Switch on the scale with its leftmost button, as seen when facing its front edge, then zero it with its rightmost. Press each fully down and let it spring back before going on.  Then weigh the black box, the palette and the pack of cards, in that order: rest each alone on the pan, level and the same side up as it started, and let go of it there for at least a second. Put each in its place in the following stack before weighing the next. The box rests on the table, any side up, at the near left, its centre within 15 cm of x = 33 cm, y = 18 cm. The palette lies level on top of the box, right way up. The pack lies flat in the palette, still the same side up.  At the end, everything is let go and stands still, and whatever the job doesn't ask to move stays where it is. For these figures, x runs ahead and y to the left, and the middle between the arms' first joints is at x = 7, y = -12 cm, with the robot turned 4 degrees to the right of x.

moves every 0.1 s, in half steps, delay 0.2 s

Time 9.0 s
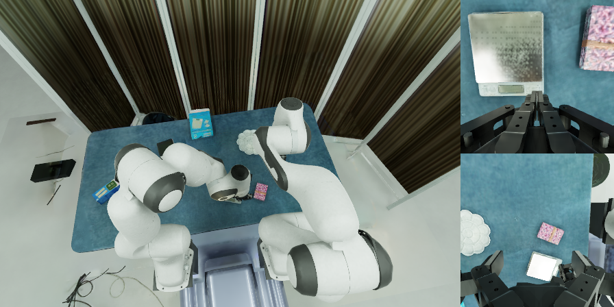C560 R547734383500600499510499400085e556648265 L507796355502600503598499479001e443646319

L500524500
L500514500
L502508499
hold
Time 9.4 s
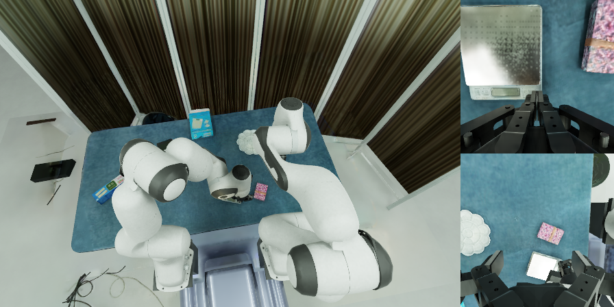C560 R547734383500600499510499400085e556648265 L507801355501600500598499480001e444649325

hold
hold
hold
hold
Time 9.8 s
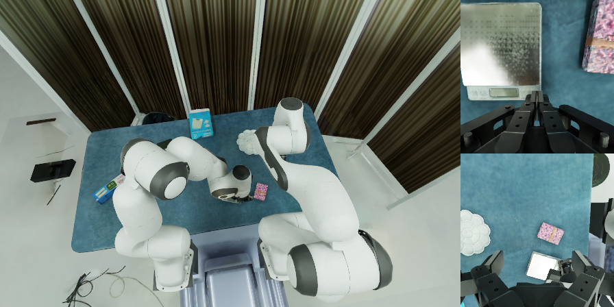C560 R547734383500600499510499400085e556648265 L508801354501600499598499480001e444649327

hold
hold
L502504499
L505508496
L505512496
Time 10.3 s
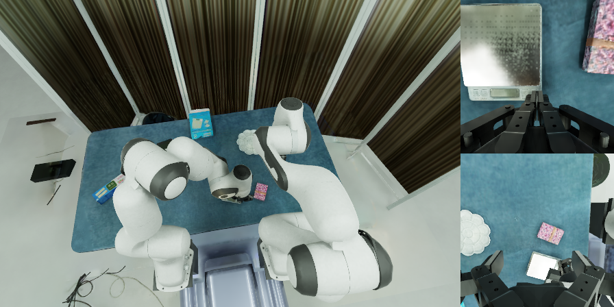C560 R547734383500600499510499400085e556648265 L508801355500600500598500480001e444649327

L503514498
L502514499
L502514499
L503510500
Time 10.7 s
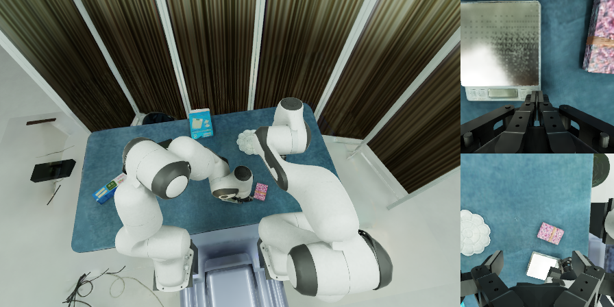C560 R547734383500600499510499400085e556648265 L508802354499600500598501480001e445650328

L503510500
L503510500
L502510499
L502510499
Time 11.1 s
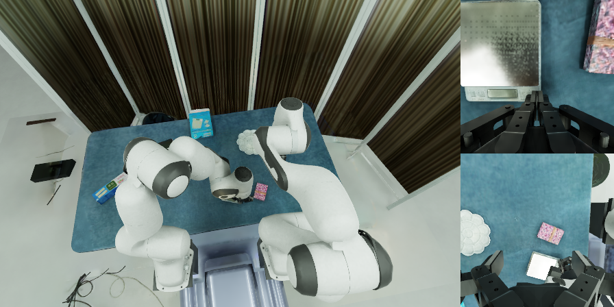C560 R547734383500600499510499400085e556648265 L508803354499600500598501480001e445650328

L502510499
L500510500
L500510500
L502510499
L502510499
L500510500
L500510500
L502510499
R481506508500498503460 L500506500
R460512517501496504460 L500500500
R419522533501494507460 L500490500
R382534547497494510460 L500480500
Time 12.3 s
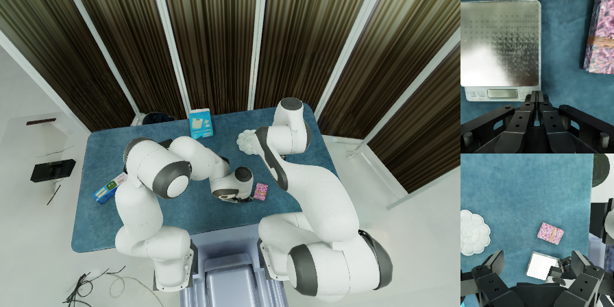C560 R546734383500600500510500400077e556648266 L508803354499600501598501480001e445650328

R352548561496494511460 L500466500
R335554572493492511460 L498454501
R327558578491492512470 L494442502
R325560582490492513485 L487430506
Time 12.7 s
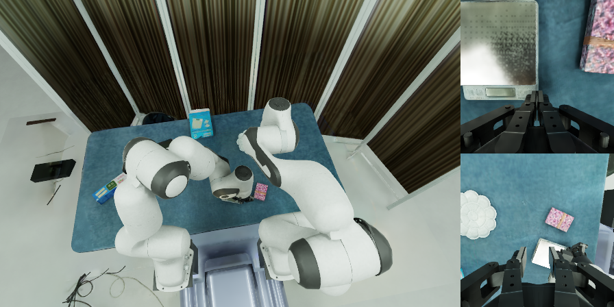C560 R531737388496600502514503401023e557646272 L509801354500600499598499480001e445650327

R324558583491492515500 L455434520508506501499
R324558583491492515500 L420440535513512500499
R324560583491492515500 L368454556514518499499
R324560580492492516500 L331462573517520499499
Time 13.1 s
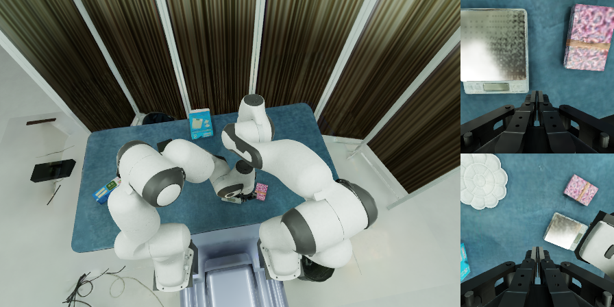C560 R507744397490599500520502402002e553641292 L512793354504600495598495480001e443646320

R324564580491492517499 L308466586522524498499
R324568578491492517499 L298462593523526494499
R324570578491492517499 L301458593524530491499
R323572579492492516499 L309458587520532490499
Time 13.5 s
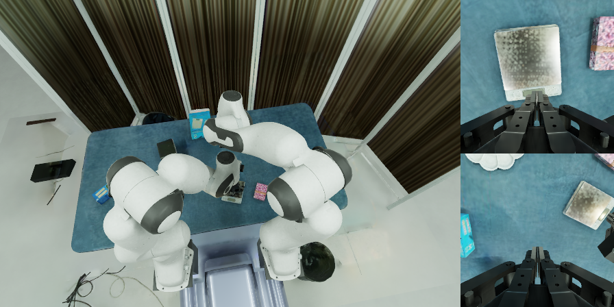C560 R483751408483599497525502403002e545641313 L495789363508600496595492469001e443642304

R320572579492492516499 L320458579516532488499
R320572579492492516499 L331460570513532484499
R323572579491492515499 L340460568512534483499
R326572579493494513499 L345458571511534481499
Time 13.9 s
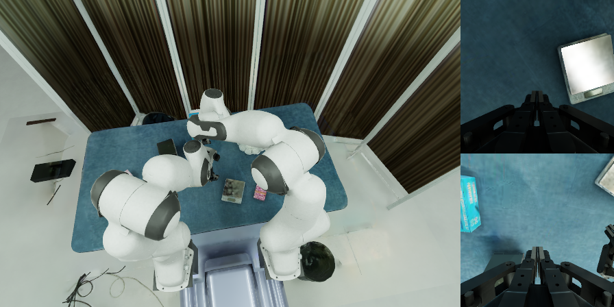C560 R459760417477597494531501405002e536649333 L467784378514599502588489453001e440641298

R345570574494494512499 L347454577509534480499
R363566565493494511499 L350456581508536478499
R403562548493494508499 L348464585505536478499
R436558535495494507499 L346474586504538479499
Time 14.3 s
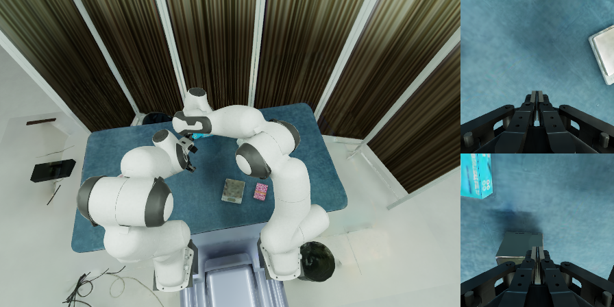C560 R436769426469595490534501406002e526661349 L443778389523597502577484438001e434641301

R466540522497494502499 L345488591502536480499
R484522512 L347496593501536482499
R491508507 L351504595500536480499
R494500502 L354508595500534480499
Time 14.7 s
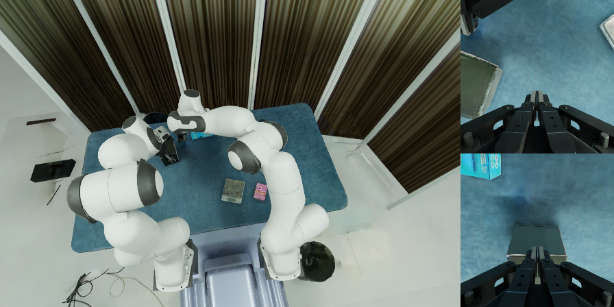C560 R427777431466593488535500406002e520672357 L420772400532595499563478426001e426642309

R494502499499494498499 L369514589501532482499
R496504498 L384518582502530483499
R497508500 L422526562500528484499
R498508501 L452530546502526486499
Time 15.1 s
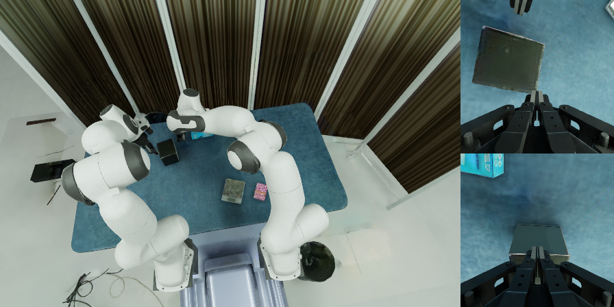C560 R426777432466593487536501407002e520673358 L398773411539592491549472418001e414649324

R500506503 L480520529504520489499
L494508518504512492499
L499494511506508495499
L499484508508506497499
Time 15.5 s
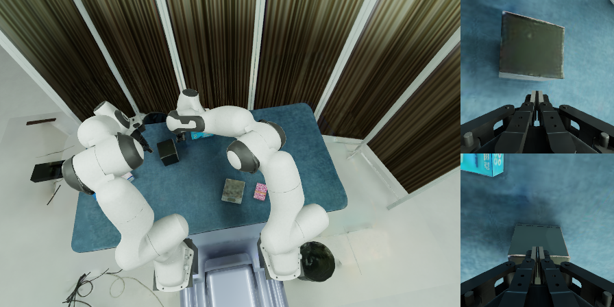C560 R425778432467593486538500407002e520674358 L390779417543589485539467414001e406656334

R502496499 L499480506508506497499
L501480504508506497499
L500482503506504498499
L501486502
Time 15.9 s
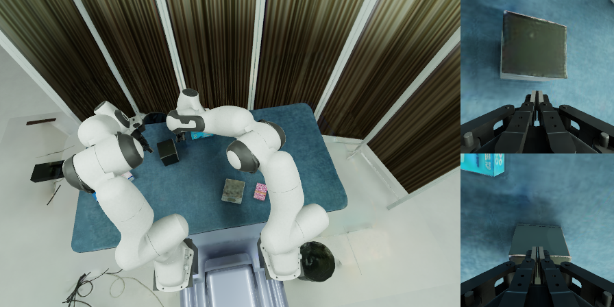C560 R425778432467593486538500407002e520674359 L389779418543589485537467413001e405657335

L503490498
L505492496
L505496496
L505500496
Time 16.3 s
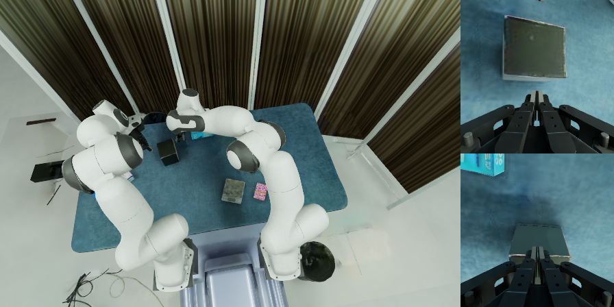C560 R425778432467593486538500407002e520674359 L389777418543589486535469412001e405657335

L505502496
L505504496
L503502498
hold
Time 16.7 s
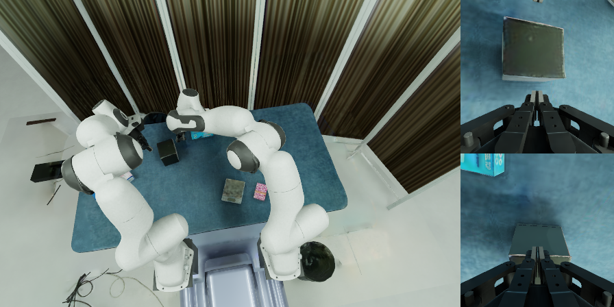C560 R425778432467593486538500407002e520674359 L389777418543589486535469412001e405657334

hold
hold
L501500504
L501502504
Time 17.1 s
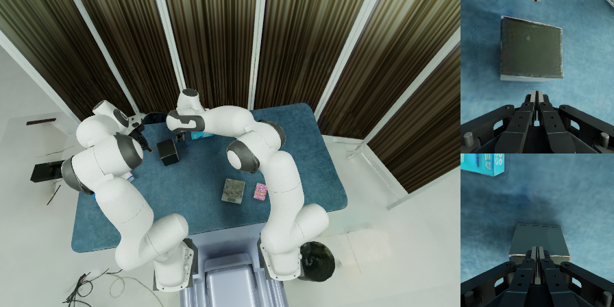C560 R425778432467593486538500407002e520674359 L389777417543589486535468412001e405656334

L500502503
L500502503
hold
hold
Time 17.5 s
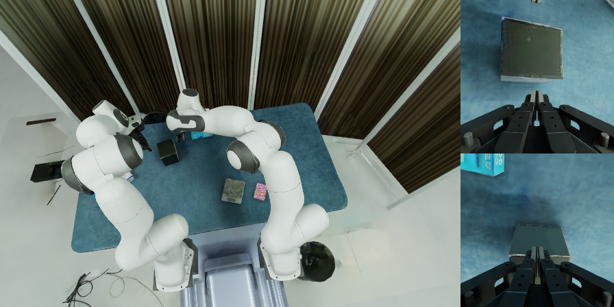C560 R425778432467593486538500407002e520674359 L390777417544589486536469412001e405656334

hold
hold
hold
hold
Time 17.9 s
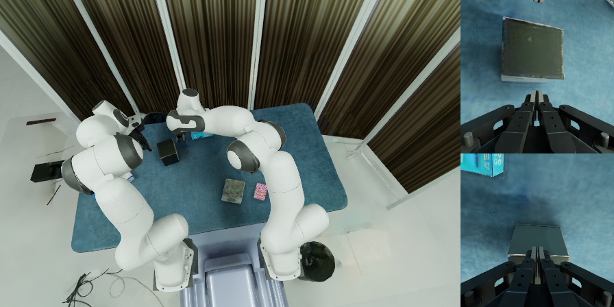C560 R426778432467593486538500407002e520674358 L389777418544589487536469412001e405656334

hold
R500514500500502500499 L501514502500502500499
R503526498500506500499 L501526504500504500499
R499548498 L504548505
R493566501 L506568508
R484568502 L511572511
R475566504 L516570513
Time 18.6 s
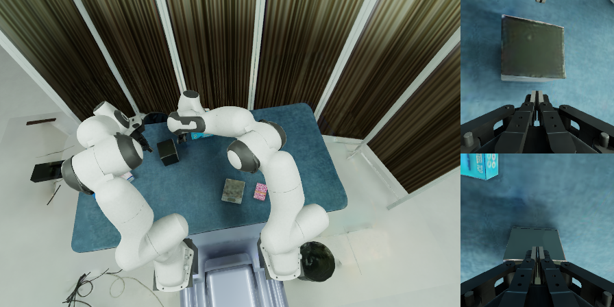C560 R427780430468594486537499407002e520674359 L390779417543589487535470411001e405657335

R465548504 L521550517
R457530503 L525530519
R452516504 L526516520
R451510508505504503499 L526508520
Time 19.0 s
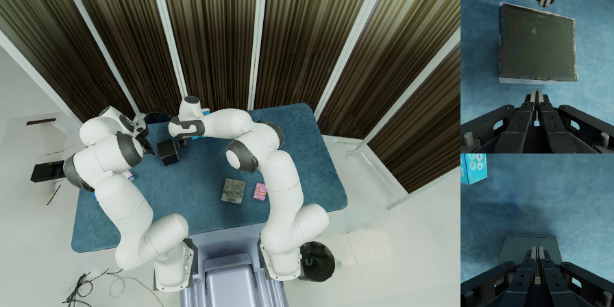C560 R426788428468594485537498407002e519676360 L392787418543589486535469411001e403659338

R456510512505504503499 L522508518
R461512515502504503499 L517508515
R463492514 L518486514
R459470512 L522462515
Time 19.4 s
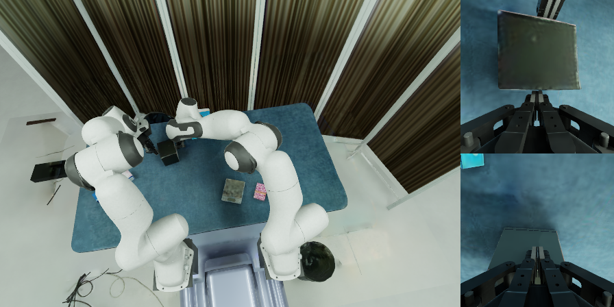C560 R423788427468594486537499407002e517676359 L395788419543589486533470411001e404660338

R478444497 L547436504
R500422480 L571412493
R533426458 L606416470
R562438436 L633428449495500497499
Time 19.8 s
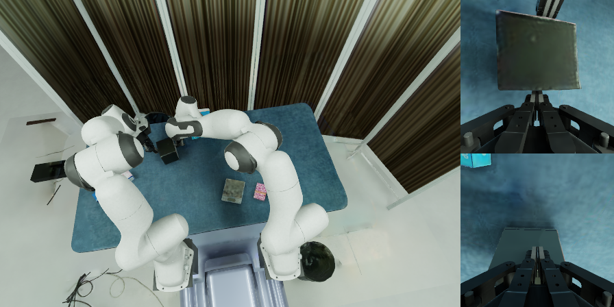C560 R423784429467594487537500407002e518675358 L394785420542590488535471411001e405658337

R579456420 L650448432493500495499
R583468412498502507499 L655464426493500495499
R581474413499500508499 L654474427
R578476418502500509499 L649476431
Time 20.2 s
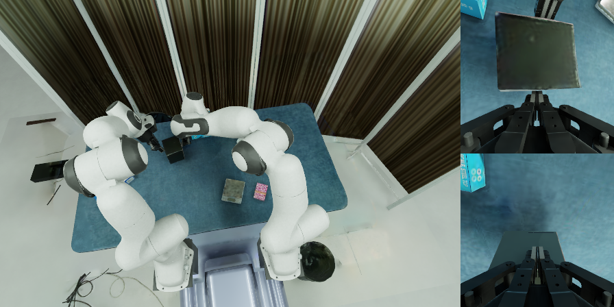C560 R436776423470595487536498407002e525664352 L407775415543589487534471411001e412651329

R575476421503500510499 L646476433
R572474423503500510499 L644474434
R572476423503500510499 L644476437
R571476426503502510499 L644478437
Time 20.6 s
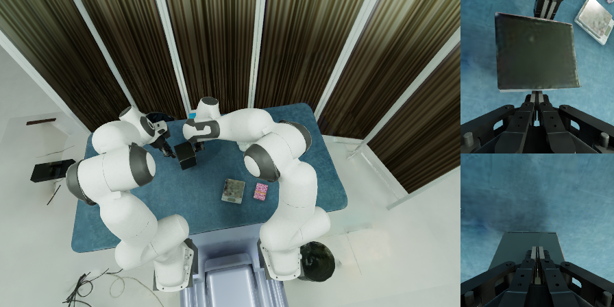C560 R454774413471594485537497407002e534654342 L425773404544589486534469411001e420646320

R571480426505502509499 L644482440500496500499
R571482429505500509499 L644484440
R571486429505500509499 L644488440
R569488430505500509499 L642490441
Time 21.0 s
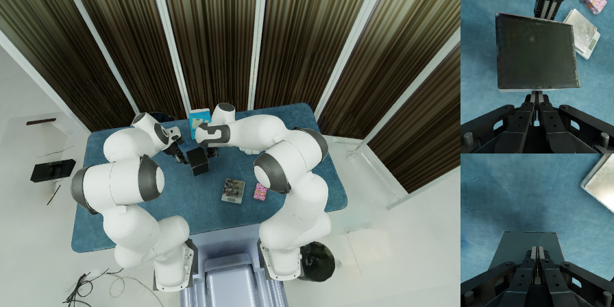C560 R471773403470594485537497407002e540646330 L442772395544589486534469411001e428642311

R571490431505500509499 L642492441
R570490434505500509499 L643492443
R570490434505500509499 L645490444
R572490436505500509499 L645490444
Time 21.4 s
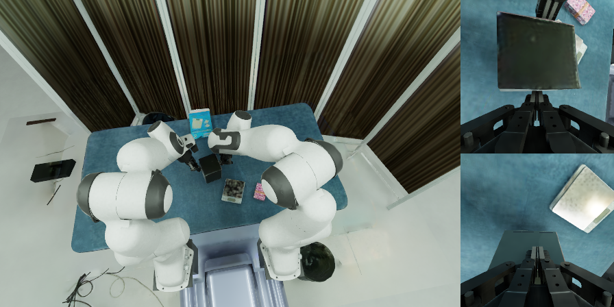C560 R487774393470594485537497407002e544642318 L459773385544589486535469412001e434641303

R570494437505498509499 L643496446
R570500437503498510499 L643500446
R551518452503498510499 L619520457
R533536464502498509499 L595536468
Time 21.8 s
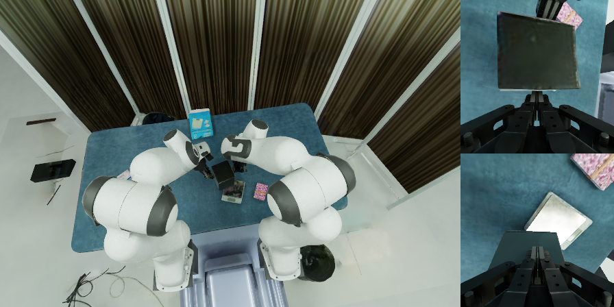C560 R504776384470594486537498407002e547640307 L475775375543589486535469412001e439641297

R508540484502500509499 L564538485
R493540501502500509499 L544540498
R488526514502500509499 L531528506496498495499
R487518523502500506499 L523518507496500495499
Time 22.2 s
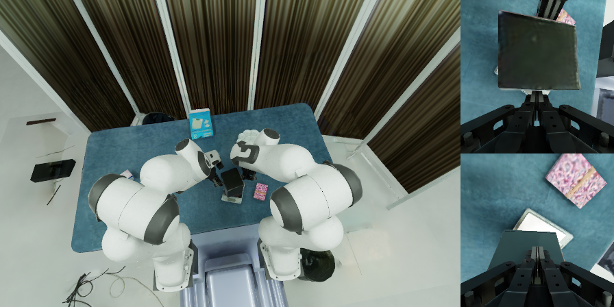C560 R513780376470594486537498407002e548640302 L484780369542590488536471411001e441641296

R498510530502500506499 L514508504498502494499
R507506538502502506499 L506502501498502494499
R518504542502502506499 L493500498498502494499
R528504545502500506499 L481498492498502494499
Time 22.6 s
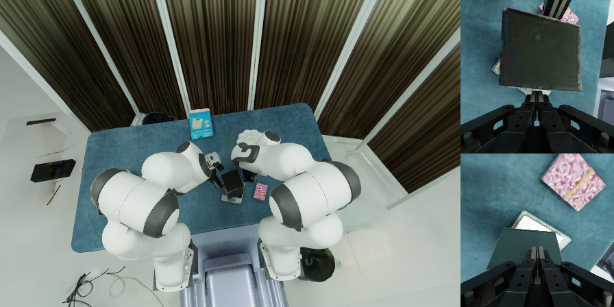C560 R514783375469594485538498407002e548640304 L484783368542590488538471412001e440641299

R519506541 L487496493498502494499
R510506535 L498492494499504496499
R499506531 L509488498499504496499
R495504529 L516486500499504496499
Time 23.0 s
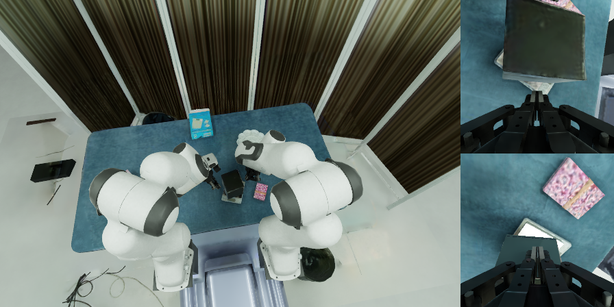C560 R518783377468594487537499407002e549640305 L480785367542590488538470412001e440641300

R494504531 L516484500499504496499
R494504525 L516484500499504496499
R495506517 L516486500
R496504508 L514488502
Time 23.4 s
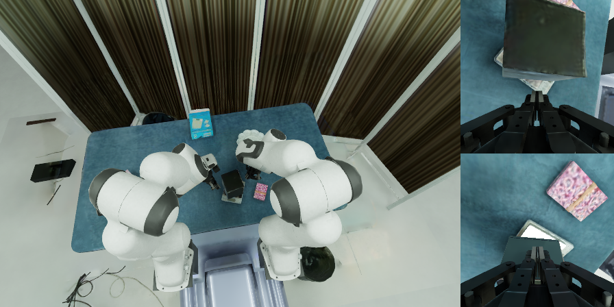C560 R518783380467594487537500407002e549640307 L480785367542590488537470412001e440641299

L510492503
R498498497 L507498502
R498494494 L504502502
R498494494 L502502499
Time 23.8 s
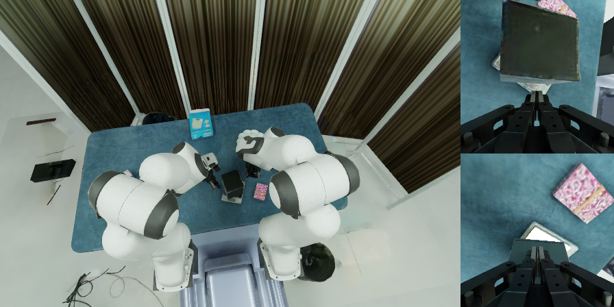C560 R517784382466593486538499407002e549640311 L481783367544589487536470412001e440641298

R499494496
R502494496
R502494496
R502494496
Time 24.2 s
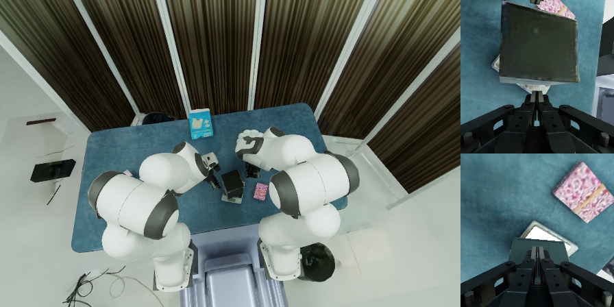C560 R517784382466593485538499408002e549640311 L482783367544589487535470412001e440641298

R502494496
R502494496
R502496496
R501498494
R501498494
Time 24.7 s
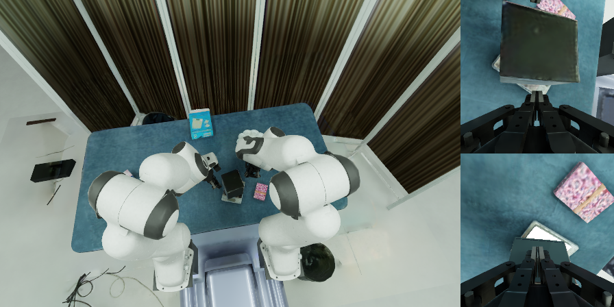C560 R517783382466593486538500408002e549640310 L482783367544589487536470412001e440641298

hold
hold
hold
hold
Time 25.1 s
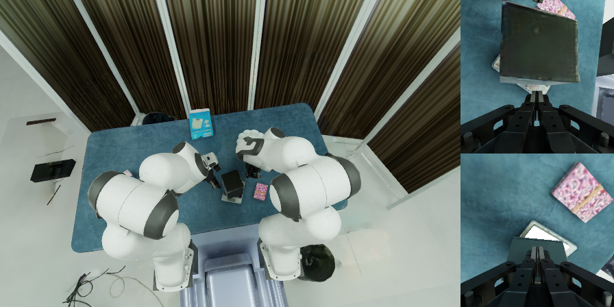C560 R517783381467593486538500408002e549640309 L482783367544589487536470412001e440641298

hold
R483506495500508500499 L501508507498506501499
R470510488500514500499 L500510513500510500499
R464510487500512500499 L508510517500510500499
R466508489502508499499 L515508522500510500499
R469506494504506499499 L520506522501508502499
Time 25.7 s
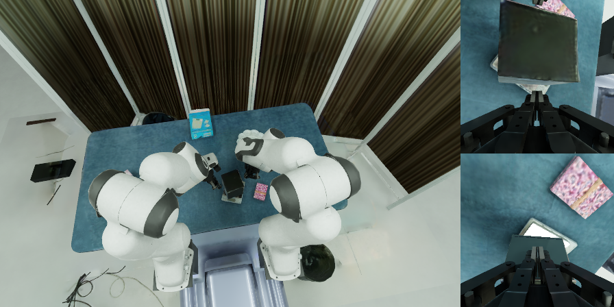C560 R515783380466593486536499407002e549640309 L482783367544589486535469412001e440641299

R470504498504504499499 L523504523501508502499
R476504499506504498499 L519504521502506503499
R478504497 L518502519502504503499
R475482494 L519480521
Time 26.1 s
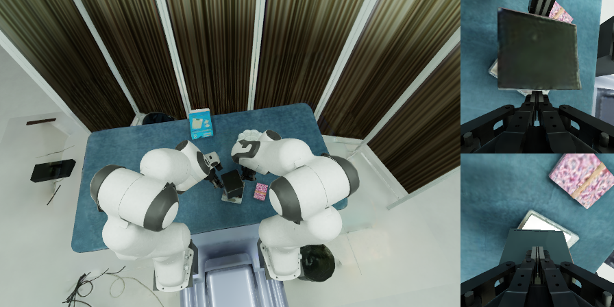C560 R512784378466593486534499406002e548640308 L484784368545588484532467411001e439641302

R472462494 L522458521
R447436491 L503432520
R421418484 L484408518
R387426477 L449408512
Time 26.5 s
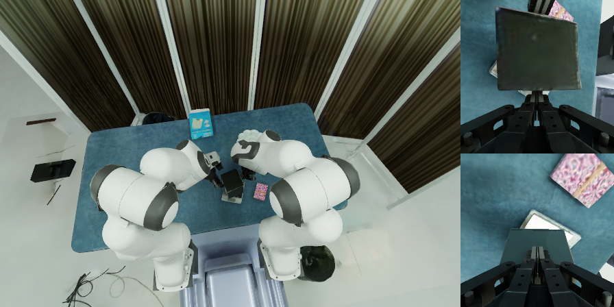C560 R512782379466593489532500405002e548640306 L484783369544588484533467411001e439641302

R362444474 L421418509507502502499
R344468470496496501499 L403436506507502502499
R337488468491494502499 L396452503508502501499
R336500469490496503499 L393462506508502501499
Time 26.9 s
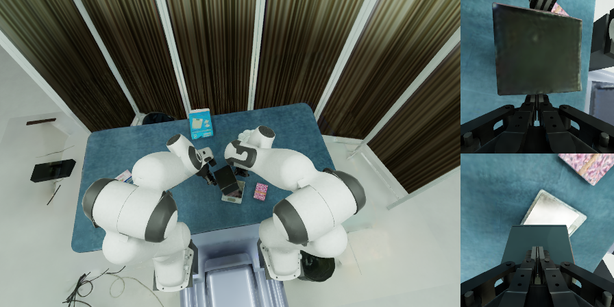C560 R502771380467594493531504405002e549640296 L475776369544588482532466412001e439640294

R335510475491496505499 L393468506507502499499
R331520480491498505499 L391472507506502501499
R330528481491498505499 L388476507506504501499
R328536483491498505499 L387482505506504501499
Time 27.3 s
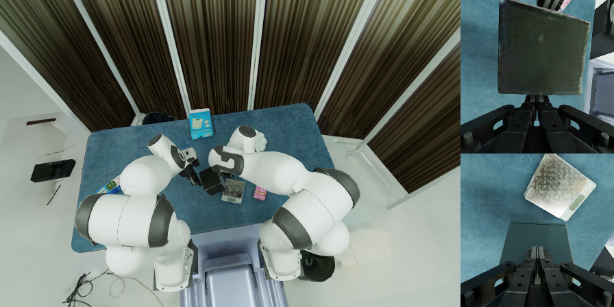C560 R484767377468594492532503405002e547640296 L457774367544588483533466412001e438640288

R330540481491498505499 L387486505506504501499
R331546483490498503499 L390492506
R333550482491496502499 L391500504
R331552483492496503499 L393506506
